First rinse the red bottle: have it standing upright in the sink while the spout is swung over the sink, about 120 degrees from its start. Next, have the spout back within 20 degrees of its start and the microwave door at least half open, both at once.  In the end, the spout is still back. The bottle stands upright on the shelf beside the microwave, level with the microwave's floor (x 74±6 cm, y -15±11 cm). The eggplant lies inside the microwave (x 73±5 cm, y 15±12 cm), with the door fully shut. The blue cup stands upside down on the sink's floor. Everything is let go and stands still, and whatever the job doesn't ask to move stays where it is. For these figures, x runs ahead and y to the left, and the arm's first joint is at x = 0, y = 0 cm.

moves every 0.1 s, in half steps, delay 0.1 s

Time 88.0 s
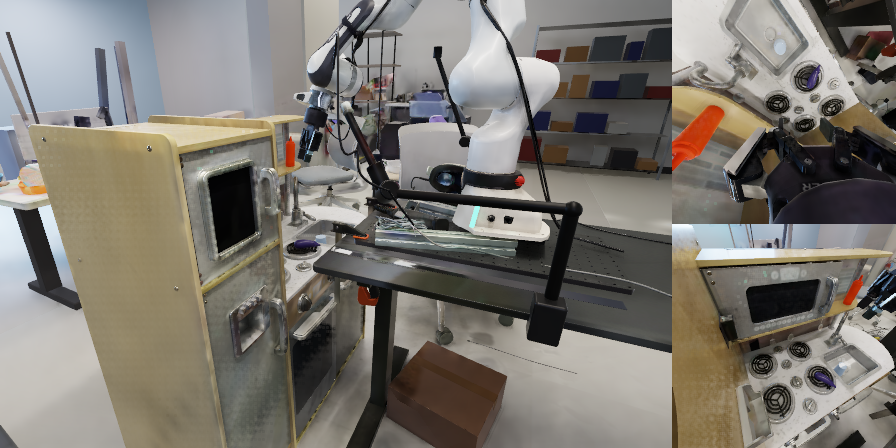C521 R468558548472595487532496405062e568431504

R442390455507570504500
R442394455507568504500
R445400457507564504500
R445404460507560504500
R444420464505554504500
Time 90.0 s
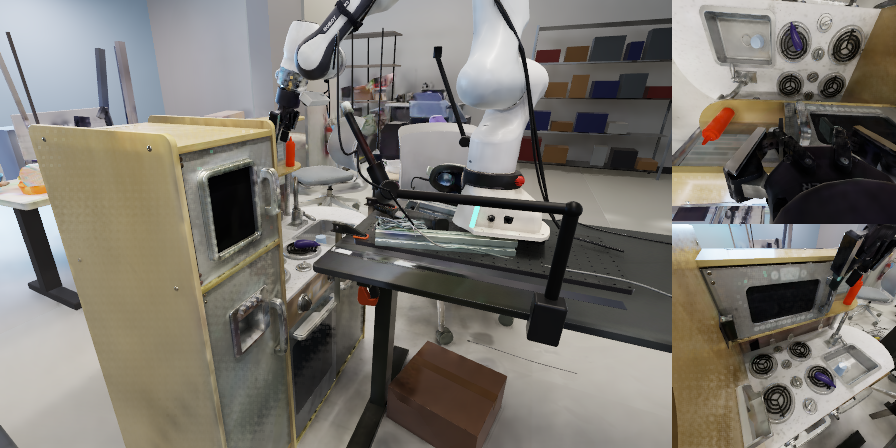C521 R450543538472595511464500407062e563426491

R483502502
R495502503
R502500504
R504498501
R506496499
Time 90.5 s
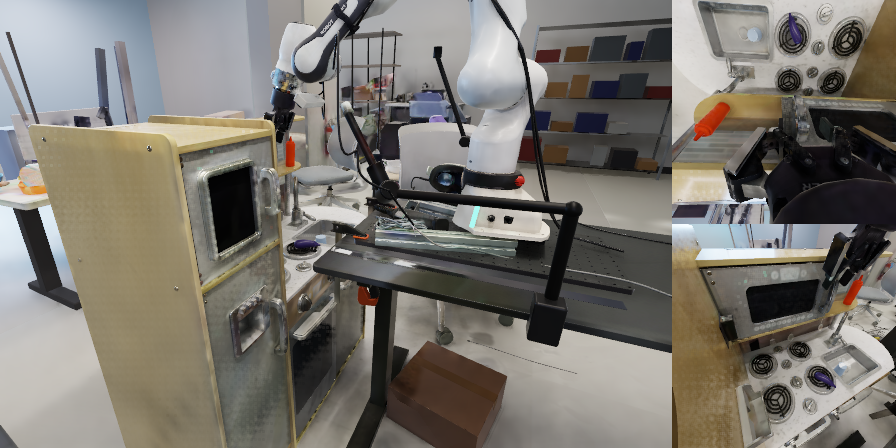C521 R446544538471595511464500407062e561428492

R504496498
R504496498
R504496498
R504496498
R504496498
R504496498
R504496498500500500460
R504496498500500500460
R505498497500500500460
R505500497498500499460
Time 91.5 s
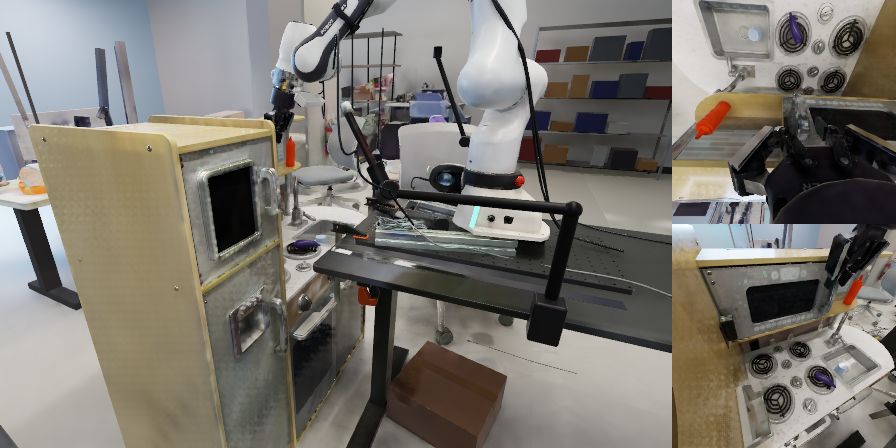C521 R446543538471595512464500407043e561428492

R505500497498500499462
R505500497498500499472
R520502491498508499478
R535502482498514499478
R558502464498526499478
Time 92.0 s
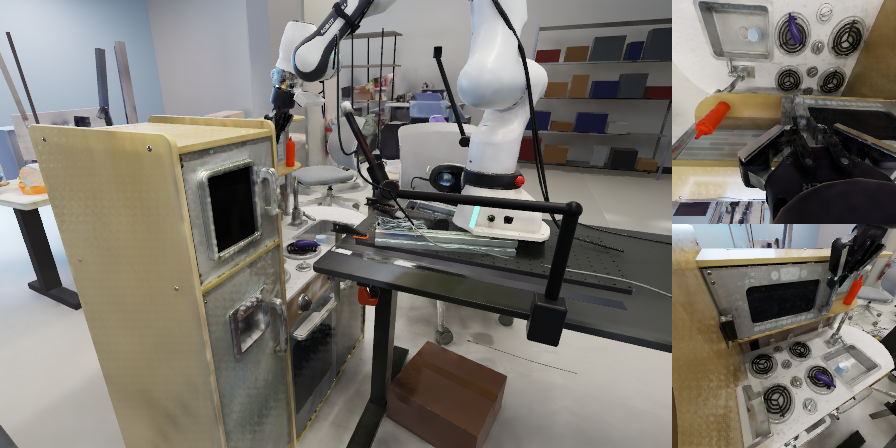C521 R447543537471595512463500407022e562427491

R576504451500536500490
R585504438500542500490
R588504430502546501490
R582504428502546501490
R575502427502544501490
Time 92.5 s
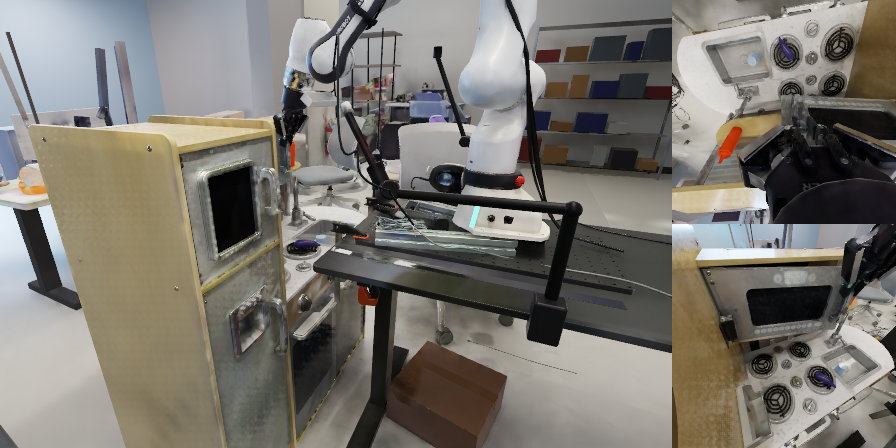C521 R459543528475595517443500418022e568422481

R561502439502534501490
R547502453502526501490
R530502473500516500490
R519502487500508500490
R511502496
